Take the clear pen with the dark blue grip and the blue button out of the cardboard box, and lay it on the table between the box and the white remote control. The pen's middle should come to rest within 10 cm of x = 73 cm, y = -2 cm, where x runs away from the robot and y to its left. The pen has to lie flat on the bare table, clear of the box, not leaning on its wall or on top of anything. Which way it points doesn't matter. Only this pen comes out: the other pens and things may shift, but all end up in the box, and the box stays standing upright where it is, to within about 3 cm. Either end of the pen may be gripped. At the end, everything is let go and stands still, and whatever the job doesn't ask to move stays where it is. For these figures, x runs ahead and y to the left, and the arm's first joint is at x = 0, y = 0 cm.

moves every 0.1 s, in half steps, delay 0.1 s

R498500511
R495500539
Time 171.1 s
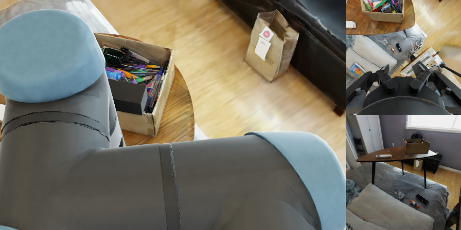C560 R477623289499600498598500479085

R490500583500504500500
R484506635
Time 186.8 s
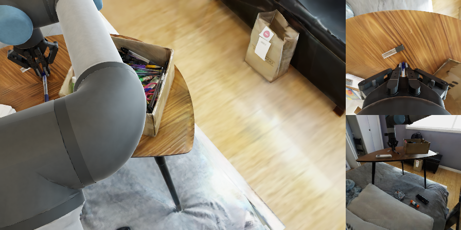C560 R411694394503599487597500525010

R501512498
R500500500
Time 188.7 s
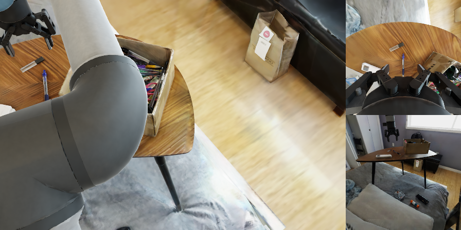C560 R411671394503599487597500525085

R499470502
R499480502
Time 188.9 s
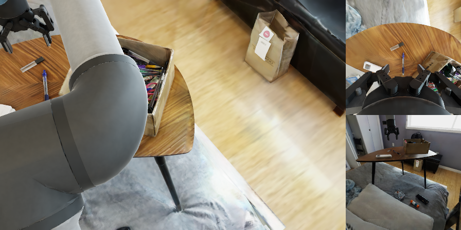C560 R411669394503599487597500525085

R499484502
R499486502
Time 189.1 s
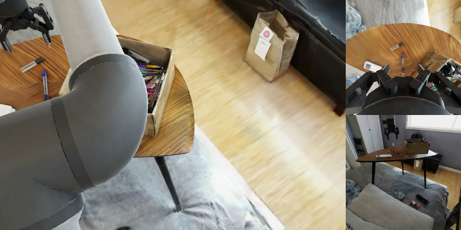C560 R411668394503599487597500525085

R500490500
R500494500
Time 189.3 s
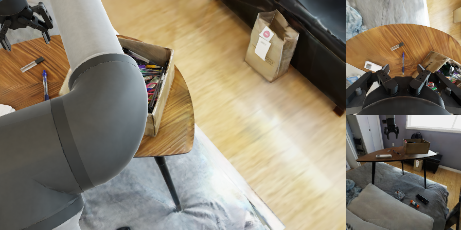C560 R411667394503599487597500525085

hold
hold
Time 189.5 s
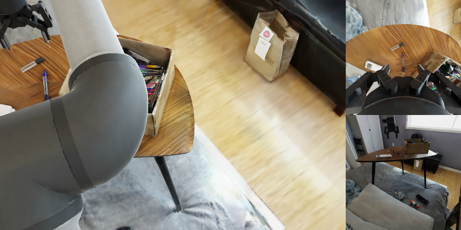C560 R411666394503599487597500525085

R500504500
R500506500
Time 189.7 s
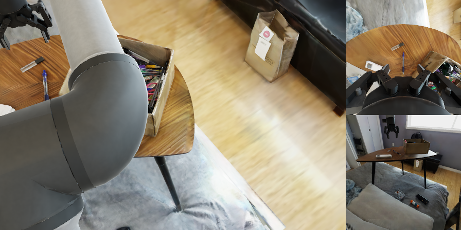C560 R411666394503599487597500525085

R500506500
R500506500
R500506500
R500506500
R500506500
R501506498
R501506498
R501504498
hold
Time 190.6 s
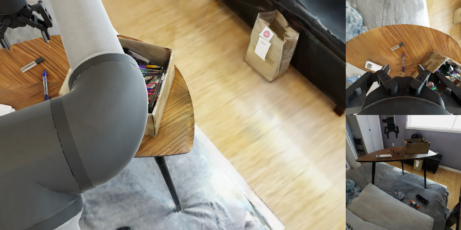C560 R411666394503599487597500525085

hold
hold
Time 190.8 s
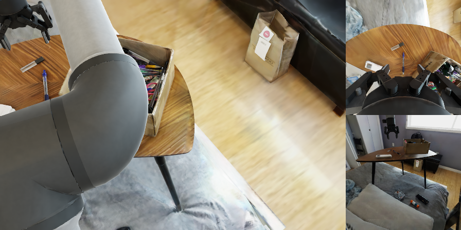C560 R411666394503599487597500525085

hold
hold
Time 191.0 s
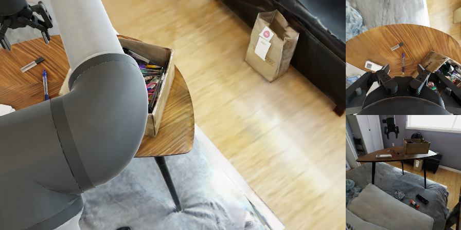C560 R411666394503599487597500525085

hold
hold
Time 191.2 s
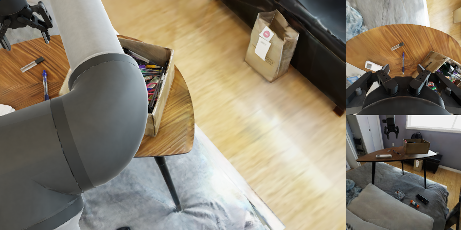C560 R411666394503599487597500525085

hold
hold
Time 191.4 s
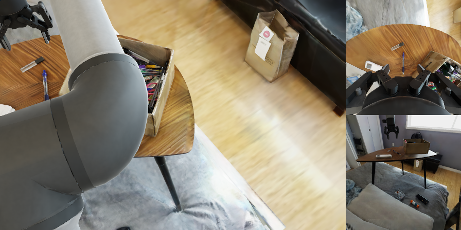C560 R411666394503599487597500525085

hold
hold
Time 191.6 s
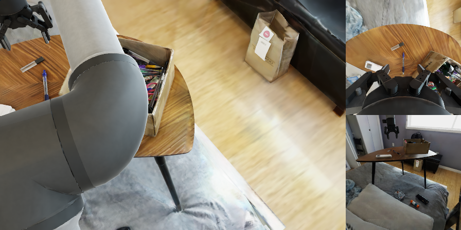C560 R411666394503599487597500525085

hold
hold
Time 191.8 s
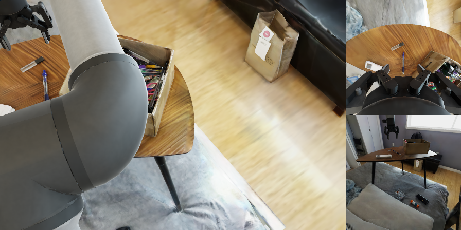C560 R411666394503599487597500525085

done
